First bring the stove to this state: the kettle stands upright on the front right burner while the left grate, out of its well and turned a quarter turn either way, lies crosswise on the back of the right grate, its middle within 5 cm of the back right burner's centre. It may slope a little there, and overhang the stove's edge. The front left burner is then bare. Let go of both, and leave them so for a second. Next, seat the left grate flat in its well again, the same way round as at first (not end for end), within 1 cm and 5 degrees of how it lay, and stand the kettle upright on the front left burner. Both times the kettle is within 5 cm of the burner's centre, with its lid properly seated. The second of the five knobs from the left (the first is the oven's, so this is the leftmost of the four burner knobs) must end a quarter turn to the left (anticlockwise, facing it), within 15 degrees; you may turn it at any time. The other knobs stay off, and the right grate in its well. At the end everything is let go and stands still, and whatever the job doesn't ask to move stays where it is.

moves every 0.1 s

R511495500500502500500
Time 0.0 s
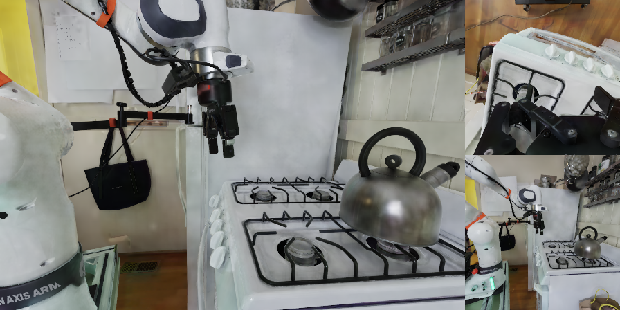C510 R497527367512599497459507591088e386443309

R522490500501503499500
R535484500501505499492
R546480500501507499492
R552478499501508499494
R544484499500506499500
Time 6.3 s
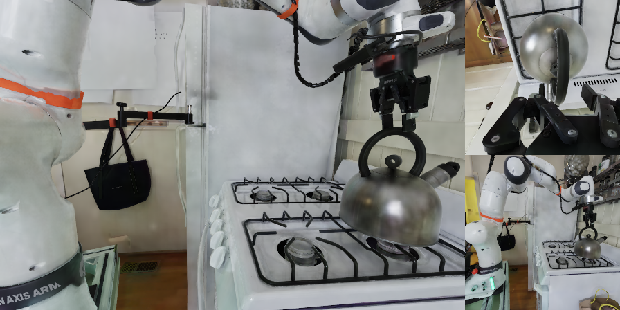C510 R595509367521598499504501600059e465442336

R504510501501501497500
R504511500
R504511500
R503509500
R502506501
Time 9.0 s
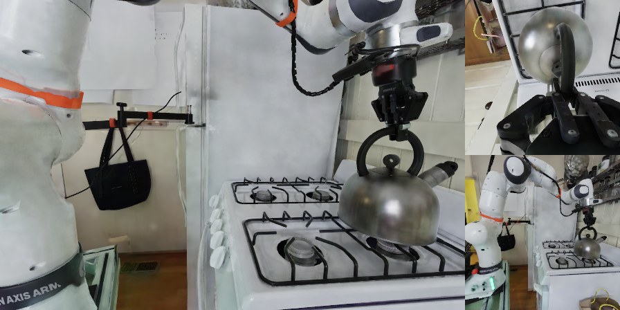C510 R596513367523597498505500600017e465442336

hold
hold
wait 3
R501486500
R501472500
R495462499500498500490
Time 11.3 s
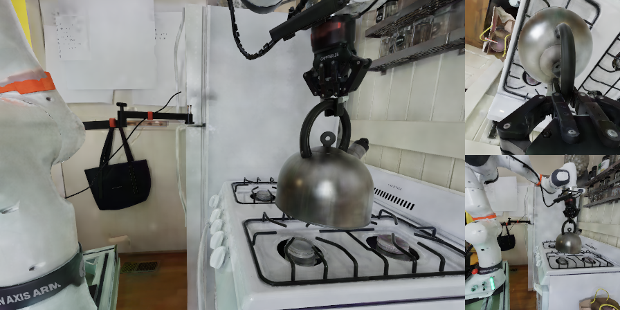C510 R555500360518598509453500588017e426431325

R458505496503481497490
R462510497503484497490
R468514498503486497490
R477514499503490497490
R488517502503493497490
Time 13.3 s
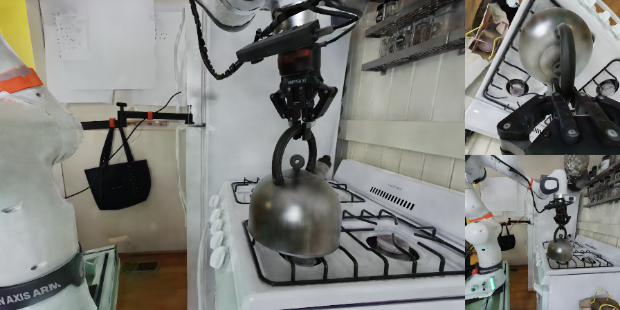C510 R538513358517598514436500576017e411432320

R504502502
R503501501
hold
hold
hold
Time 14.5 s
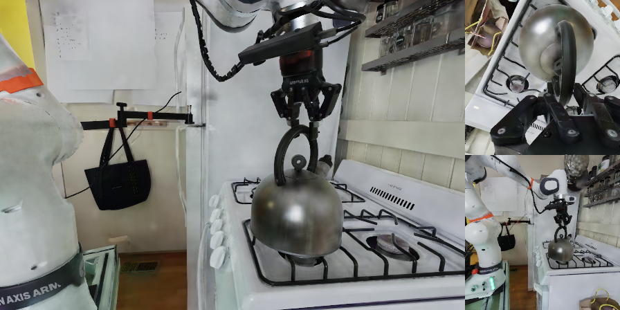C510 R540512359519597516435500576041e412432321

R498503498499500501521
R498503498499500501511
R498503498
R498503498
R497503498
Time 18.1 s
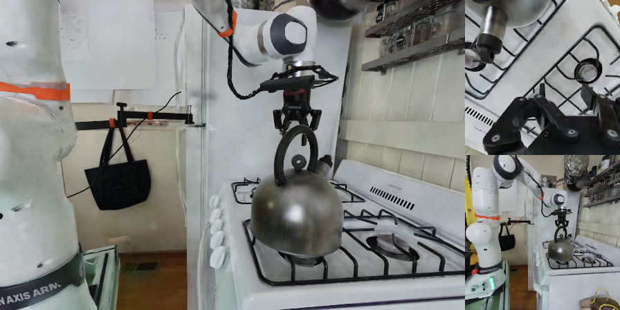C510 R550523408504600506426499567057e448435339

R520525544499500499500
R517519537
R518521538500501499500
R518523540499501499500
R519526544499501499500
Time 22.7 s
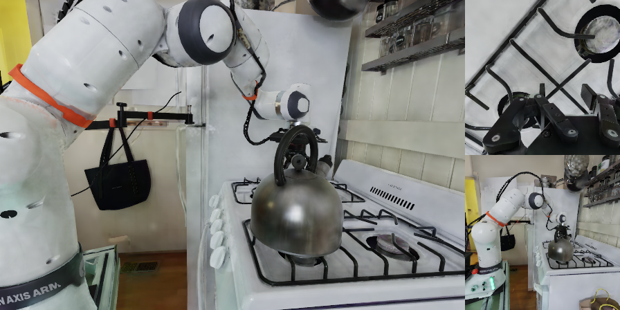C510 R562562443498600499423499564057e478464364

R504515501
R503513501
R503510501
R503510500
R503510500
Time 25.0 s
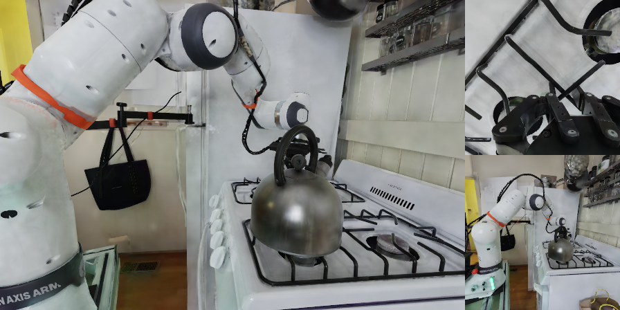C510 R563569444500600500423500564031e480466365

R499498499
R500498499
R500498500
R500498500
R500498500
R500498500
R500498500
R500498500
R500498500
R500498500
R500483500
R500469500
R499458497500503500490
R498450494500506500490
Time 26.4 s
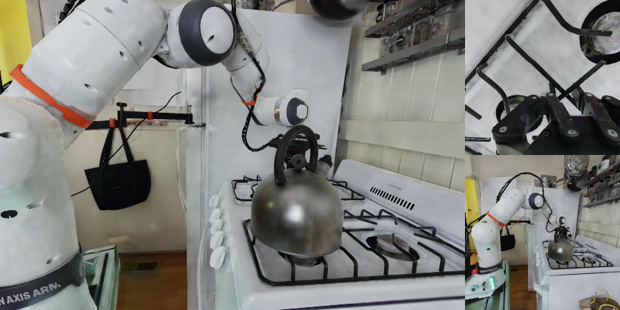C510 R562565443500600499424501565031e478464364

R496455490501513500490
R494464486501520501490
R494475481501524501490
R494482478501526501490
R497486478501527501490
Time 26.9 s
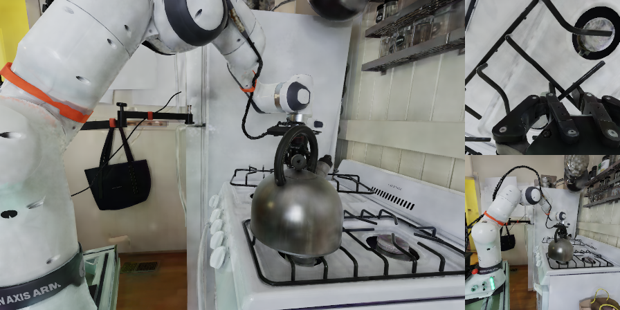C510 R562555437501600498440502580031e474458361

R500487479502527501490
R504488481502527500490
R506488482502527499490
R510488483503527499490
R512489485503527499490
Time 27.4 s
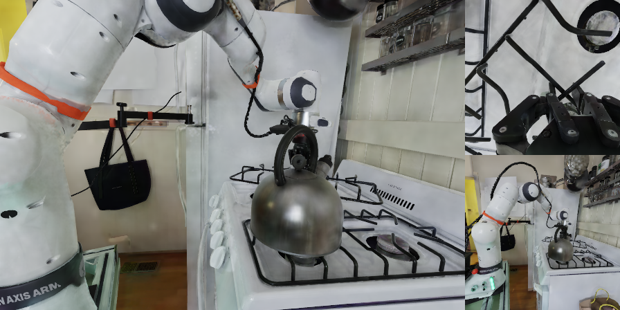C510 R564554426499600497474503597031e472454358

R517489486503527499490
R520490487503527498490
R525491488503527499490
R528491489503527499490
R534491488503527499490
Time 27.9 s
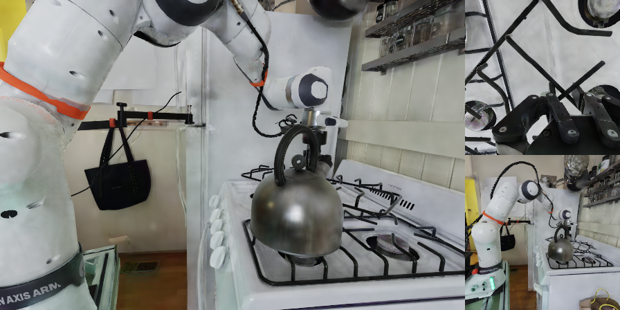C510 R570553417499600497509503600031e473454356

R538492488503527499490
R543494485502526501490
R545496483502526502490
R537497489502519502490
R536498487502518502490
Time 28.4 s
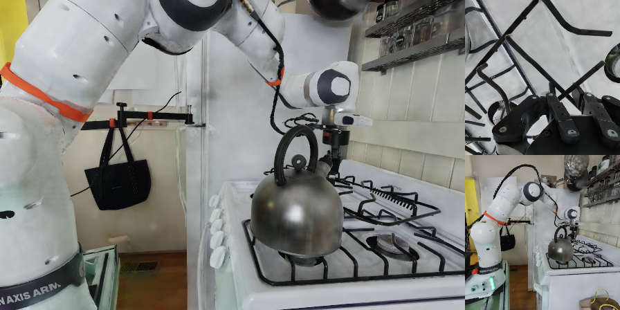C510 R581552408499600498537502593031e477457355

R534497484502517503490
R530496486501515503490
R529496479501512503490
R527496474501509503490
R526497470502507503490
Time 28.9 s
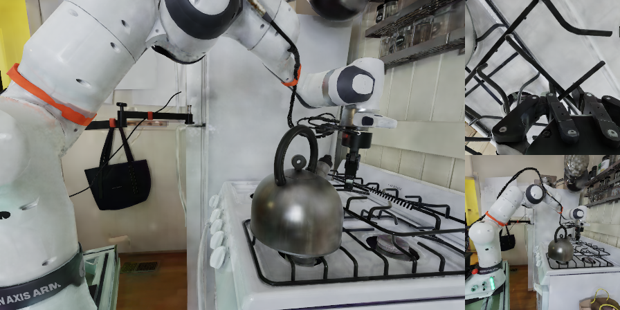C510 R590553395496600497554505584031e483462353

R521497478502505502490
R520497477502504502490
R519496474502503503490
R519496469502503503490
R517496477502501503490
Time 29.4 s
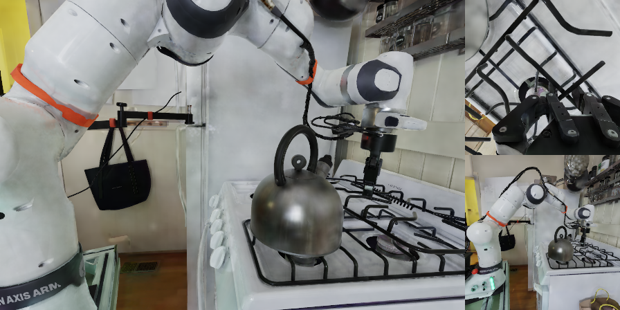C510 R594553381493600497560507579031e486463349

R518497474502501502490
R518498473502501503490
R520499468502502503490
R518499476503501502490
R517504477503500502490
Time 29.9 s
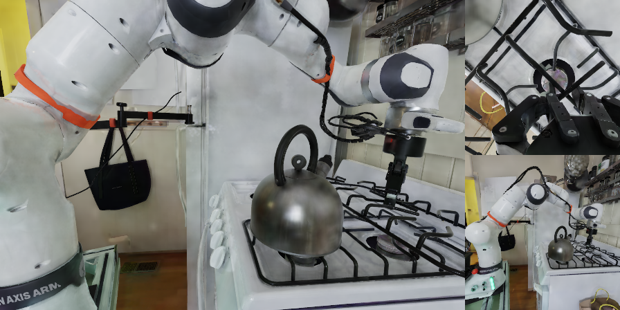C510 R598553368490599497564509576031e489465345

R514508481503499502490
R511509487502498502490
R510512492502498502490
R509513496502497502490
R509512498503497501490
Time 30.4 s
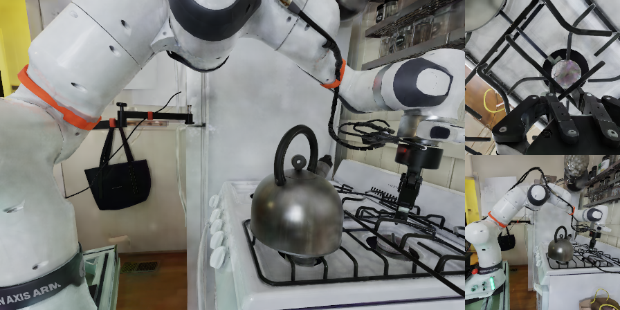C510 R599558360488599496565511575031e491467343

R510508501503497501490
R509508502503498500490
R509508503503498500490
R509508504503498500490
R509509505503497500490
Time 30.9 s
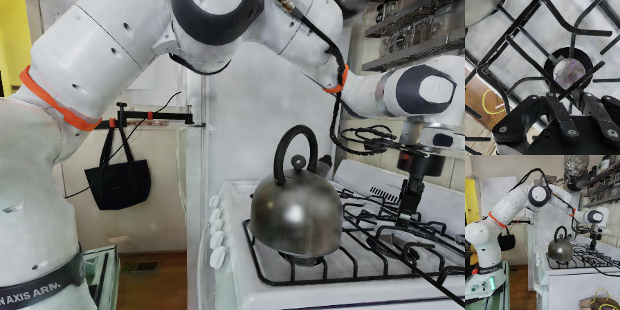C510 R599561359487599497565511575031e492468342

R509509505503497500490
R509510505503497499490
R509507506503498499490
R509505505503498499490
R508504505502498499490
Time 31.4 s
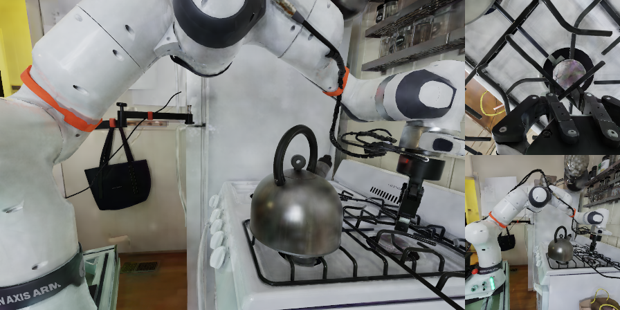C510 R599563360487599497565511576031e492469343

R509504504502498499490
R509504504502498499490
R509503504502498499490
R508503504502498499490
R507502503
R505501502
R503499502
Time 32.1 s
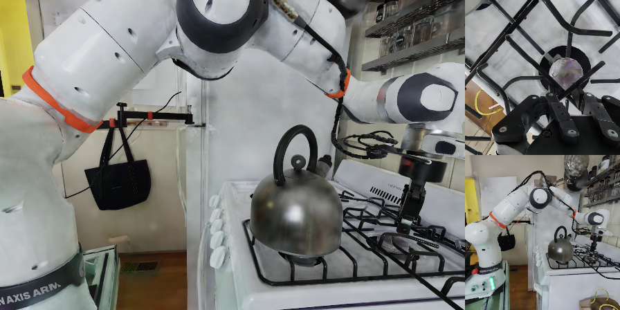C510 R601564360488599498563509577031e493471343

R501499502
hold
hold
hold
hold
R499499500500500501535
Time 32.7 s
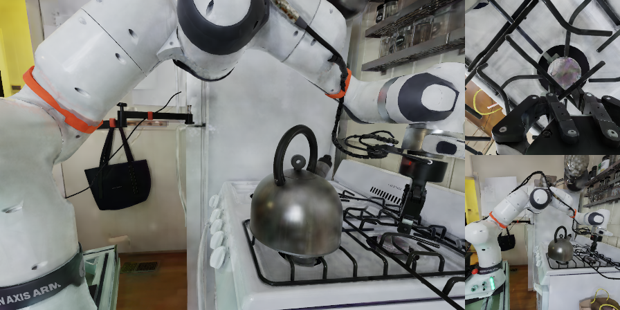C510 R602564361488599499563509577031e493471343

R499499500500500501535
R499499500500500501535
R495504499500500502527
R493509498500500502517
R493510498500500502507
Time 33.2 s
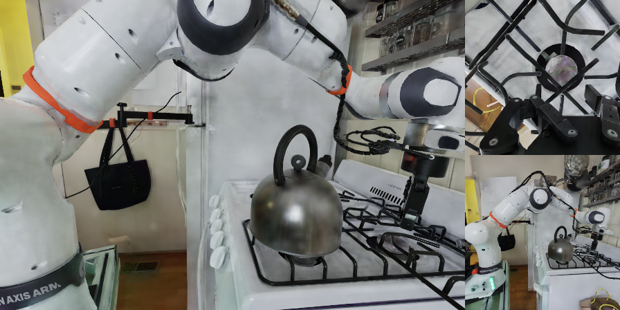C510 R602562361488599499563508577067e494471342

R495509498
R496507499
R498504500
hold
hold
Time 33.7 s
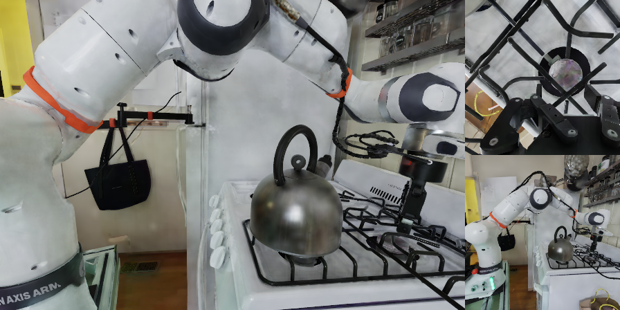C510 R601564361487599499563509577066e494471342

R502499500
R502499500
R502499500
R502499500
R502499500
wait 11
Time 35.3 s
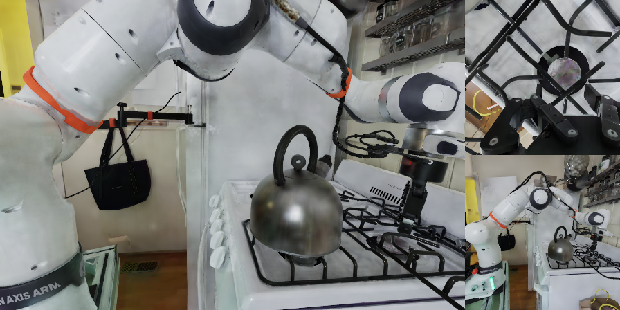C510 R601564361487599499563509577066e494471342

R499500500499500500460
R499500500499500500460
R499500500499500500460
R499500500499500500460
R499500500499500500460
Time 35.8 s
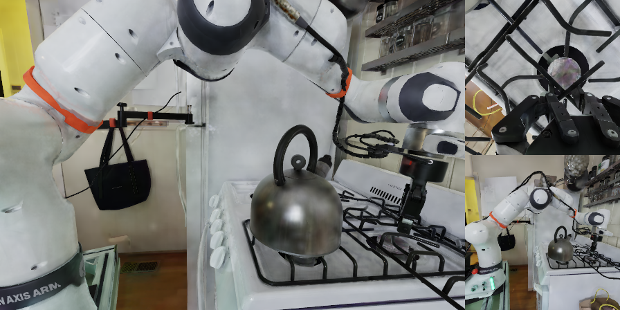C510 R602564361488599499563508577031e494471342

R499500500499500500468
R499500500499500500469
R499500500499500500469
hold
hold
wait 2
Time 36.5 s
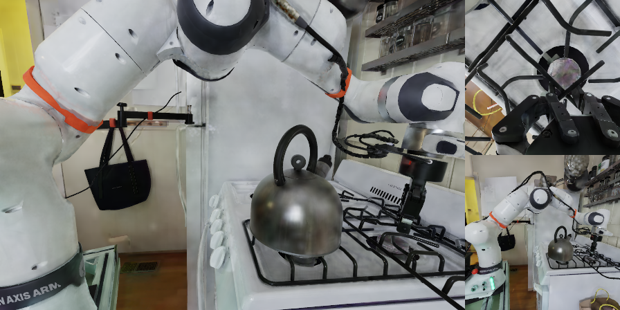C510 R601564361488599499563509577031e493471343

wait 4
R500485499
R500470499
R498457505
R497444510500500500490
R496448524501499498490
R494458536502498497490
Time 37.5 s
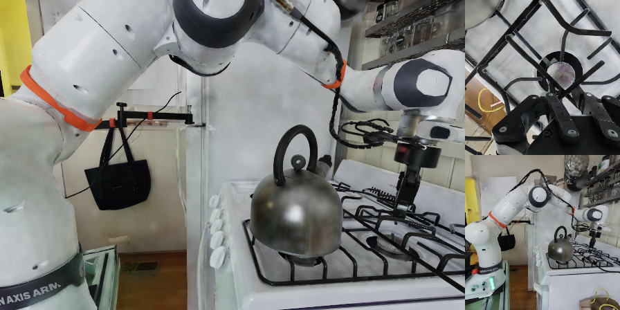C510 R600556365488599498562509578031e491469344

R492471544502497497490
R492481536501498498490
R492485536501498498490
R494486536502497497490
R495484540502497495490
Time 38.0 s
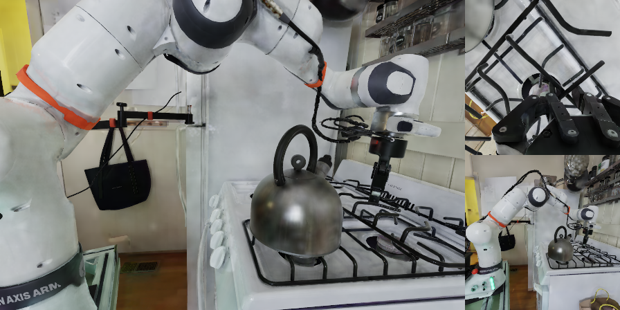C510 R595555379489599497558509581031e489467349

R498482533502498495490
R496481535502498495490
R495481537503498495490
R494481541503497495490
R496481534503498496490
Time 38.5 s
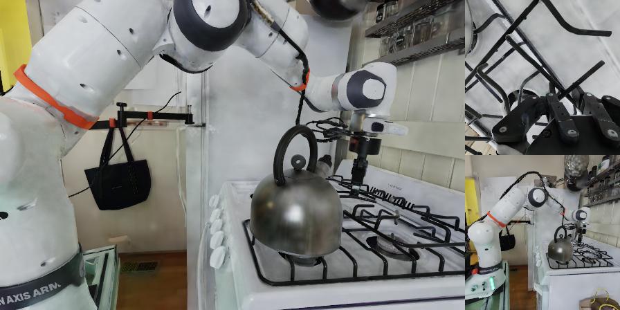C510 R591556395492600497554507584031e486466354

R492481534503495496490
R489481535503492495490
R487481534503491495490
R480480535503486495490
R475479533503481496490
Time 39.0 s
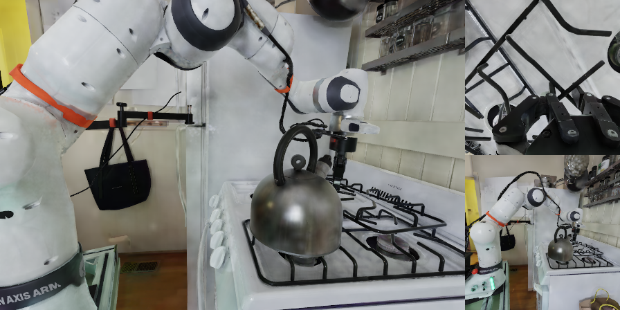C510 R584557409495600497544505590031e482464357

R479479525503482496490
R477478523504479496490
R475478522504477496490
R474479521504474497490
R473479521503472497490
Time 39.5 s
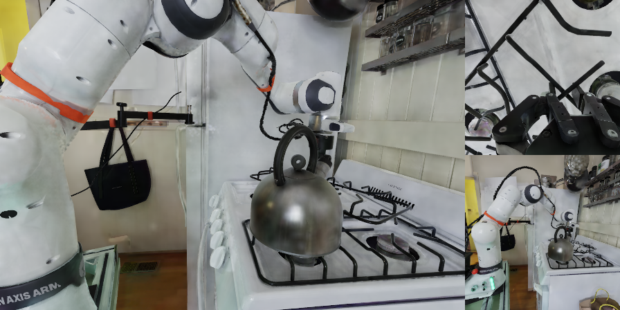C510 R573557419497600498518503598031e476458358

R476479520503471498490
R479479520503471498490
R484479520503471498490
R489480521503471497490
R494481523504471497490
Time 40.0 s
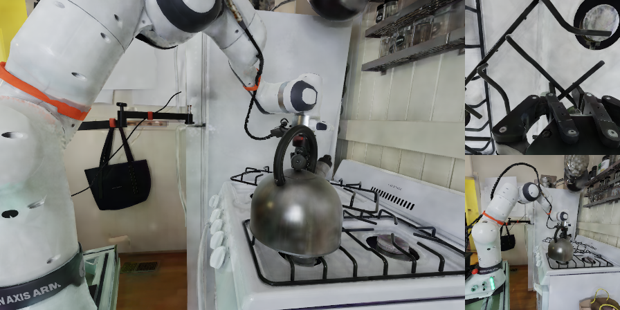C510 R562557427498600497481503598031e472455358

R497481524504472498490
R500482525504472498490
R504483525503472498490
R508487528503471498490
R512491531503471498490
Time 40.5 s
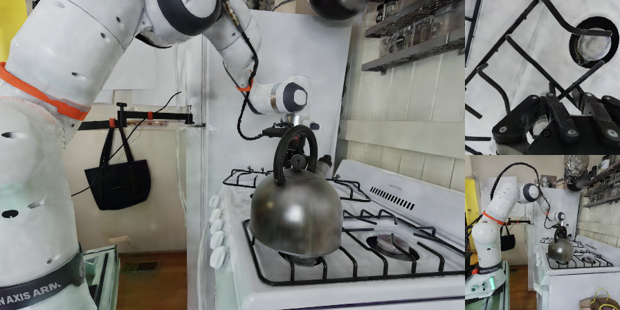C510 R557557434498600497448502585031e472455360

R518497532504471498490
R522501532504473499490
R524498526504480499490
R525498522504486499490
R524497518504491498490
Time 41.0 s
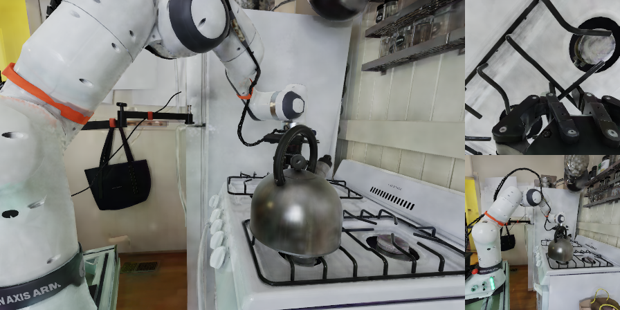C510 R557563440498600497427501568031e475460363

R523495516504493498490
R521491514504495498490
R520490513504497498490
R519490513504498498490
R518491512504498498490
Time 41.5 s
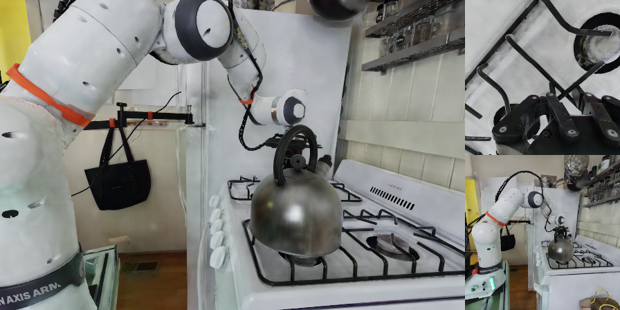C510 R558567441498600496424501565031e477463364

R518492512504499498490
R518492512504499498490
R517490511504499498490
R517490511504499498490
R517490511504499498490
R517490511504499498490
R517490511504499498490
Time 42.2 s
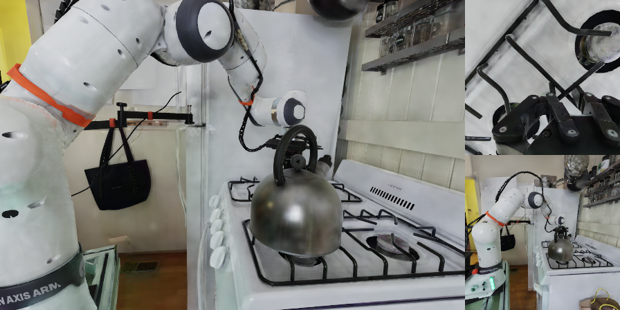C510 R559567442499600497423501564031e477463364

R516490510504500499490
R513491507503500499490
R509491505
R504492502
R500494501
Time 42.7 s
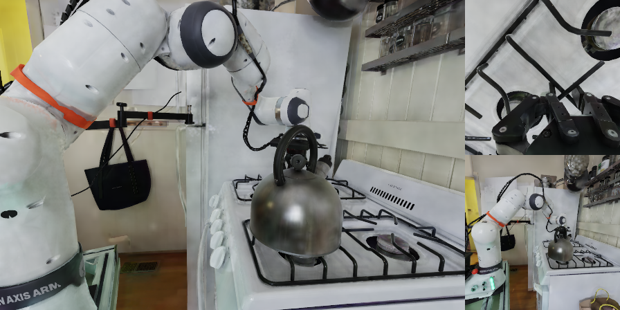C510 R564566444501600500423501564031e479466365

R497497500
R495499499
R495500497
R496500497
R497500497
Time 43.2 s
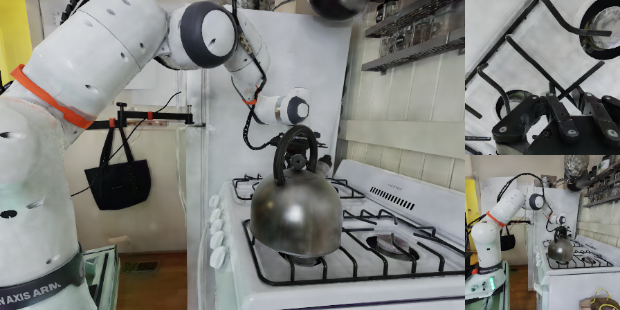C510 R563565445501600500423500564031e479466365

R497500497
R498499498
R498499499
R499499499
R499503498
R499505498
R499506498
R499507498
R500508499
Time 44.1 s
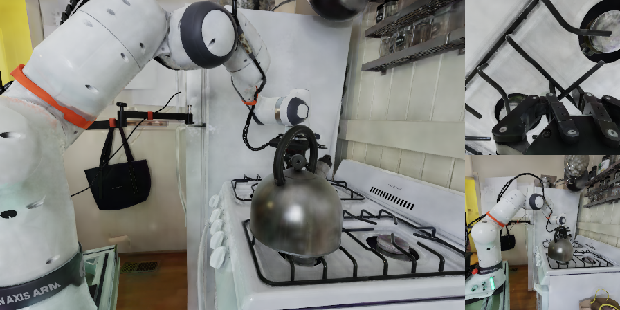C510 R562566444499600499423500563031e479466365

R501508500
R502509500
R503508501
R504508501
R505507502
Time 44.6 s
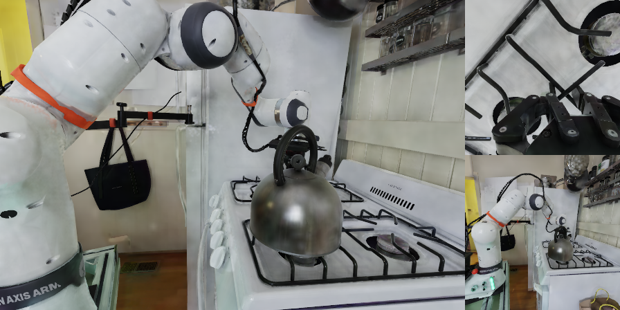C510 R562568443499600499423500563031e479466365

R505506502
R505506502
R505506502
R505505502
R505506502
R504505502
R502504502
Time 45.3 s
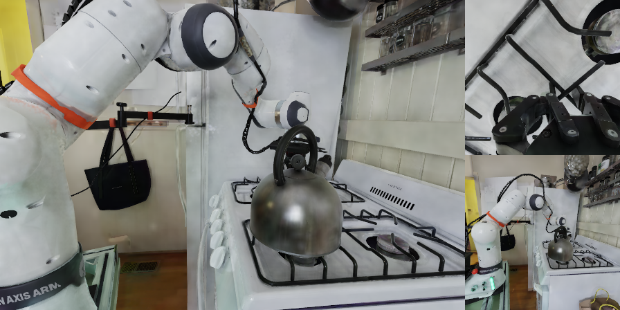C510 R563569444500600500423500564031e480466365

R500502501
hold
hold
R499501500500500500526
R499501500500500500526
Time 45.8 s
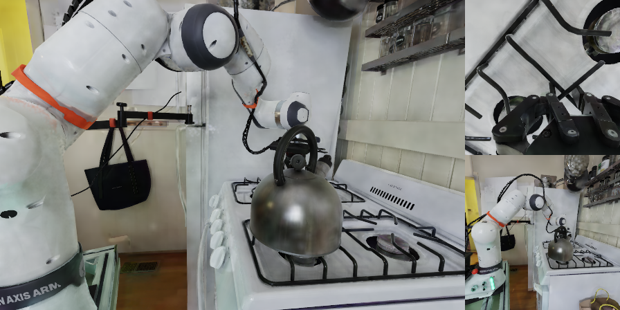C510 R563569444500600500423500564035e480466365

R499501500500500500526
R498503499499500501519
R497506498499500501509
R497507498
R497507498
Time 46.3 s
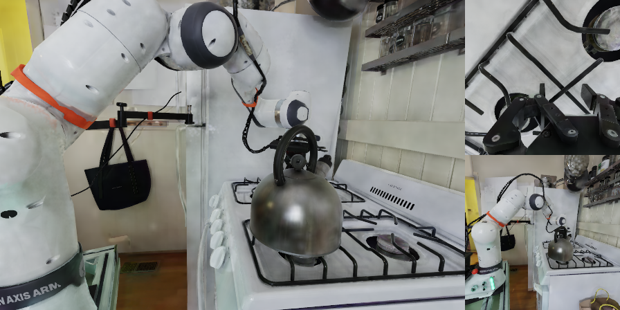C510 R563568444501600501423500564057e479466365

R498506499
R499504499
R500503500
hold
hold
